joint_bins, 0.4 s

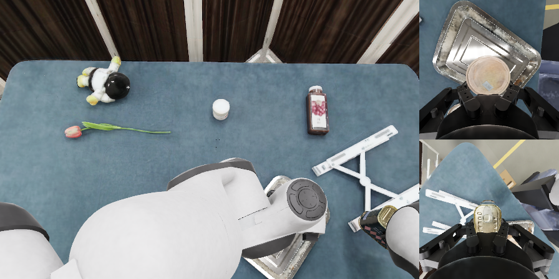R joints -19 -19 -5 -160 -3 141 60, 338 -403 180, 1 0 -100, -80 61 -1, 51. L joints -29 24 -19 -132 17 153 -15, 338 -149 46, -1 0 -100, -100 3 1, 78. Camera 236 2 843, 38 3 -93, 10 -99 1

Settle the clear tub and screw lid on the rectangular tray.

128 128 128 128 128 128 128 32 133 117 118 132 120 113 131 114
